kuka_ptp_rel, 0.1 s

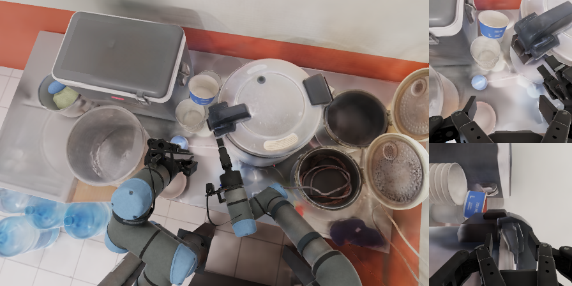R joints 137 -60 110 -227 -107 -90, 455 261 338, 86 50 -5, 4 2 100, 54. L joints 73 -127 111 -102 -82 -16, 366 369 437, 49 0 -87, -1 -100 0, 88. Camera 278 159 1224, 19 13 -97, 25 -96 -8

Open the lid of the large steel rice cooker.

R: PTP_REL {A1 -0.15, A2 0.37, A3 -0.72, A4 0.33, A5 0.15, A6 0.00}
R: GRIP(51.6)
